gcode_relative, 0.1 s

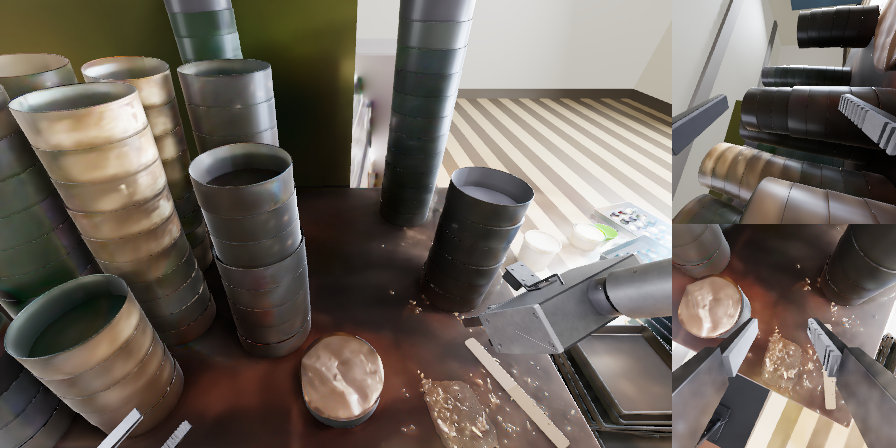R 405 -228 244, 49 23 -84, 41 -91 -1, 43. L 285 197 210, 73 -62 29, 22 -18 -96, 92. Base. Head -4 39. Camera 135 -5 634, 78 -3 -63, -3 -100 1

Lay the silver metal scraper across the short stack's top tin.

T1 G91 G1 X-2.1 Y-18.3 Z-18.0 A-0.4 B0.8 C0.0 S44.4
